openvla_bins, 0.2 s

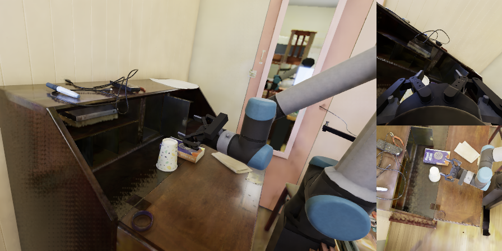R -1 1 711, -73 -31 61, 63 -66 41, 85. Camera 433, 16 -93 -33

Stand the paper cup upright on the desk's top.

128 136 127 121 125 133 255
